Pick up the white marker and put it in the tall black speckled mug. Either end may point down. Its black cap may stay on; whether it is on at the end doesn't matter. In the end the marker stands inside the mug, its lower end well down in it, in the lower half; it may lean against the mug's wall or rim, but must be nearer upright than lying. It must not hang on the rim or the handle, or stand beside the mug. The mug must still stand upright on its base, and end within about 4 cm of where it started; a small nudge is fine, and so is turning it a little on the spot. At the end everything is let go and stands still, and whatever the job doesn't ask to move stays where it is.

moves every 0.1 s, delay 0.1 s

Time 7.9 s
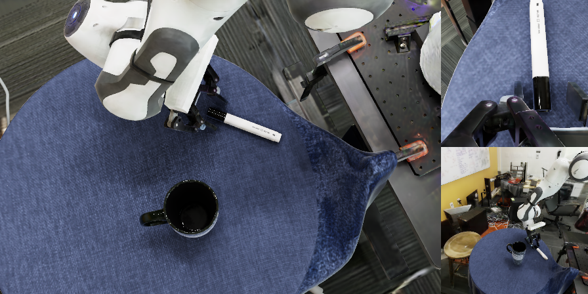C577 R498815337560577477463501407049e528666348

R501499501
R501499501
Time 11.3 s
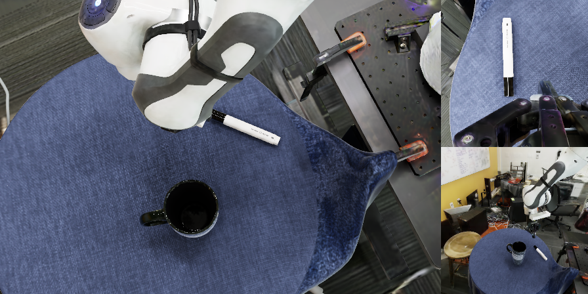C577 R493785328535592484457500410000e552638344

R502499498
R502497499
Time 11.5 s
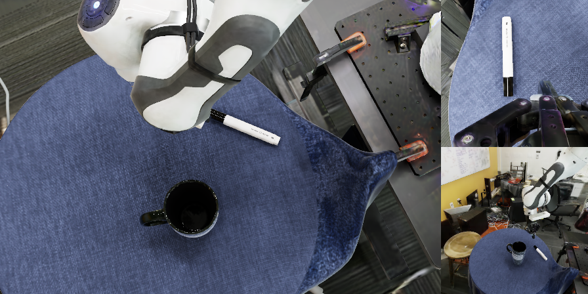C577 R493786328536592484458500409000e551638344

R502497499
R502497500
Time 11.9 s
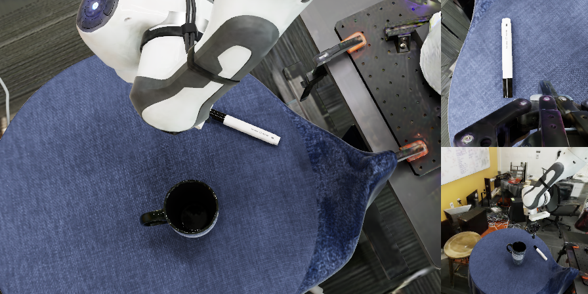C577 R493786328536592484458501409000e551638344

R504503504498500495540
R507508508496499490540
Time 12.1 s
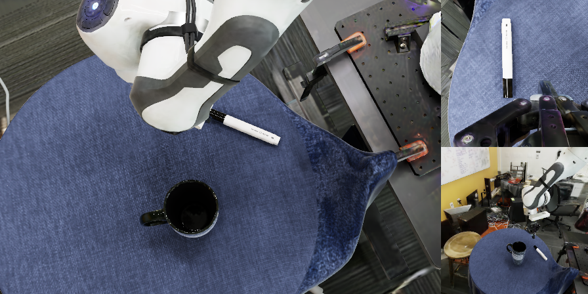C577 R494785328537591483458501409001e551639344

R508519514493499485540
R507531520492499483539
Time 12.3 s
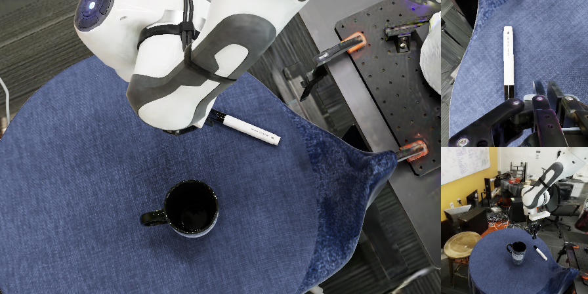C577 R495785328542589482459501409014e550639344

R505543522492499484530
R504550520493499485521
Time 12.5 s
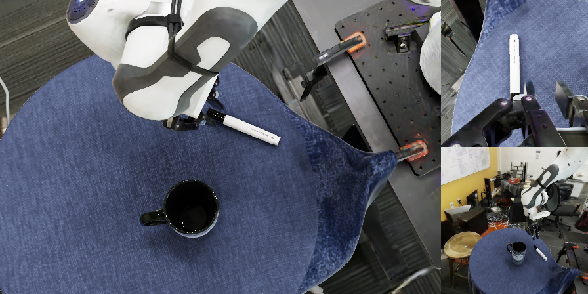C577 R497788331549585479459501409032e546643346

R502552515495499489513
R500549509497499492500
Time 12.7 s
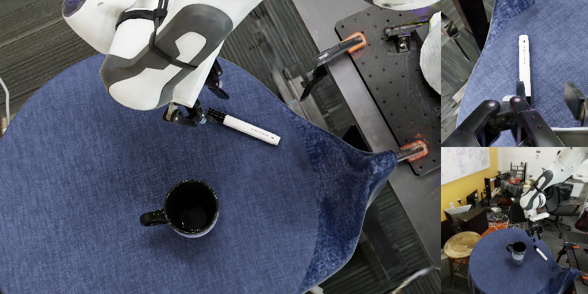C577 R499794334555580476459501409047e540649347

R499540504498499495500
R498532502499499497500
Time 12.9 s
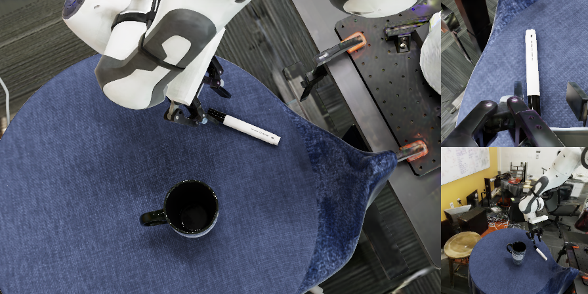C577 R500802336559577475460501408049e534656347

R497526501
R496522502
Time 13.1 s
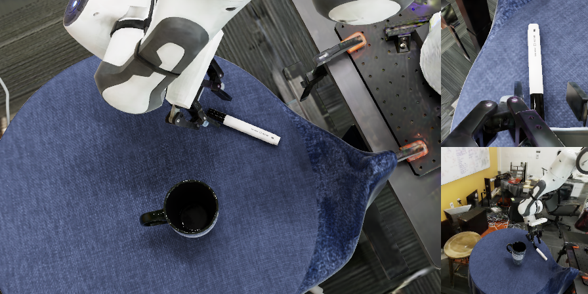C577 R500805336560577476461501408049e533658347

R496519502
R497518503
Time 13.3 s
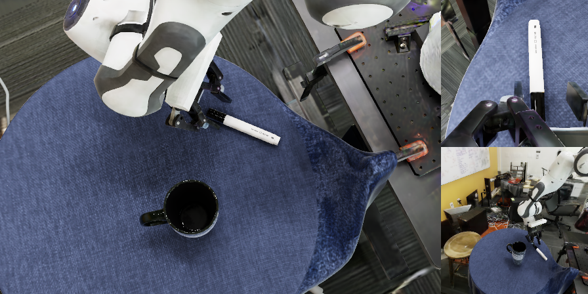C577 R500808335560576476461501408049e531660347

R497517503
R497516503
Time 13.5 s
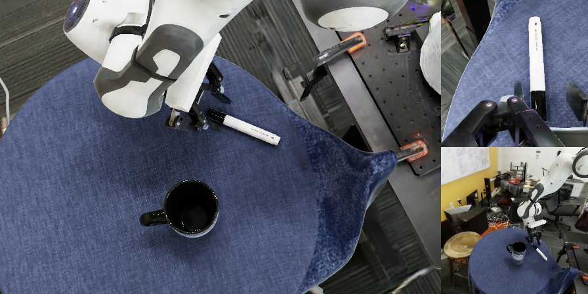C577 R500809336561576476461501408049e530662347

R496516503
R496517503
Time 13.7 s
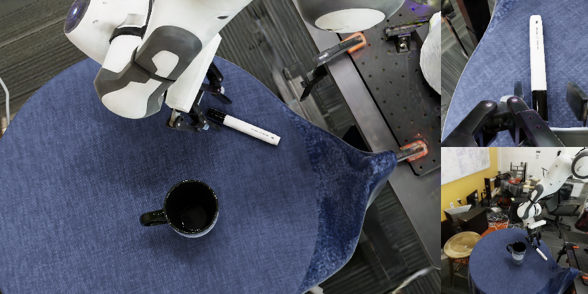C577 R500810336561575476461501408049e530663347

R496516503
R496514503
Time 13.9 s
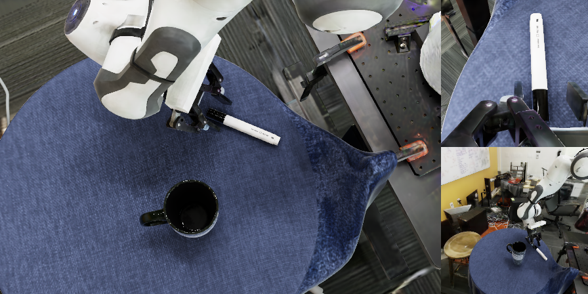C577 R500811336561575476461501408049e530664347

R496511503
R496510502
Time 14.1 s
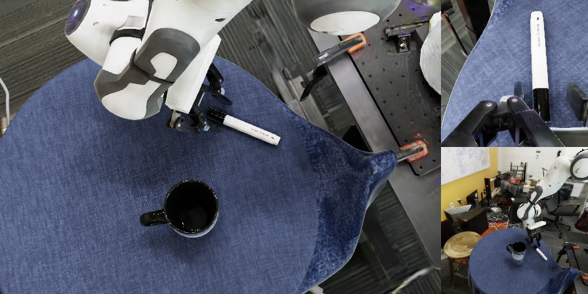C577 R500812336561575476461501408049e529664347

R496509502
R497507502
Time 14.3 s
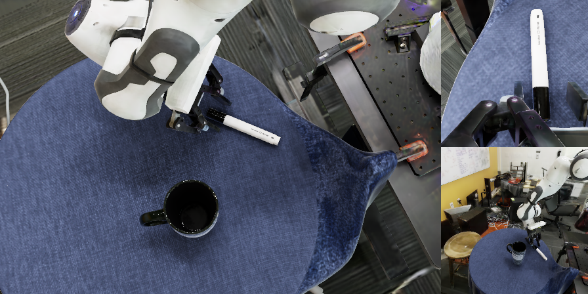C577 R500813336560576475461501408049e529665347

R498505502
R499503501
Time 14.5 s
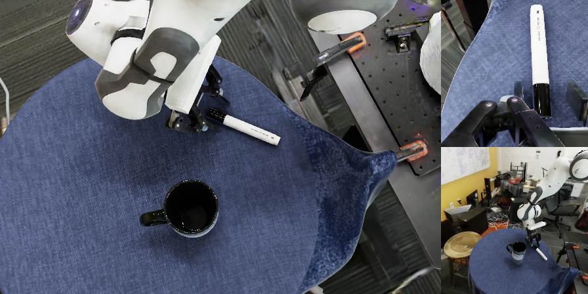C577 R499814336560576475461501408049e529665348

hold
hold
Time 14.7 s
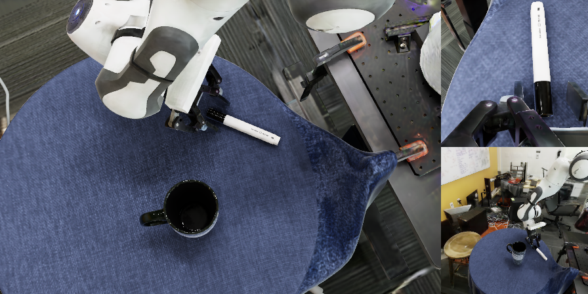C577 R499815336560576475460501408049e528666348

hold
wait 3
R501499501500500499460
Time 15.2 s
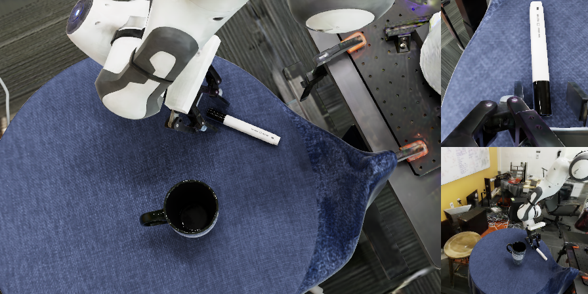C577 R499815336560576475460501408049e528666348

R501499501500500499460
R501499501500500499460
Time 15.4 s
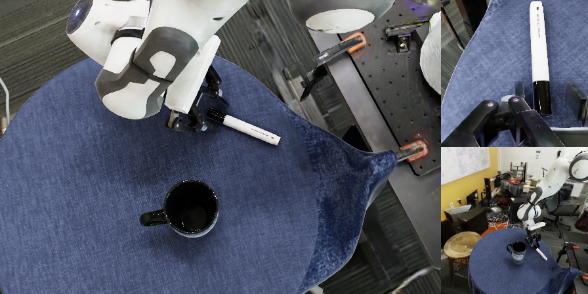C577 R499815336560576475460501408042e528666348

R501499501500500499462
R501499501500500499471
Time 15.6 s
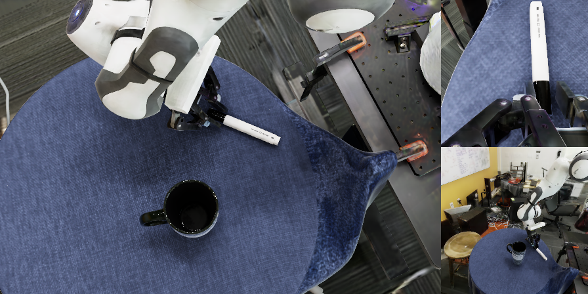C577 R499815336560576475460501408019e528666348

R501499501500500499480
R501499501500500499484
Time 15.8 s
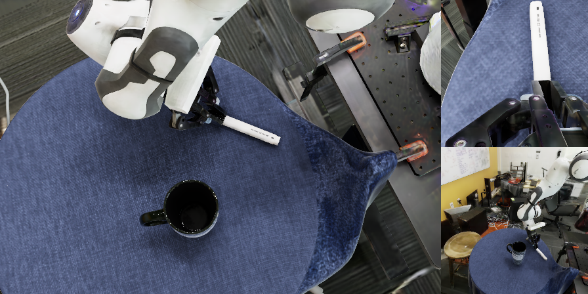C577 R499815336560576475460501408016e528666348

R501499501500500499484
R501499501500500499484
hold
